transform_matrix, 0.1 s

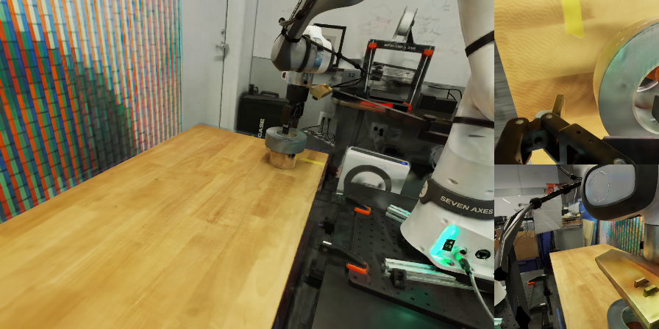R 451 -345 107, 1 0 -100, 7 100 0, 83. Camera 200 637 435, 34 -83 -43, -90 -42 10
matrix: -0.998 0.067 0.006 0.451 0.067 0.998 0.002 -0.345 -0.006 0.003 -1.000 0.107; gripper: 0.083

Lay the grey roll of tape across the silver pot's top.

matrix: -0.998 0.059 0.002 0.453 0.059 0.998 0.004 -0.331 -0.001 0.004 -1.000 0.155
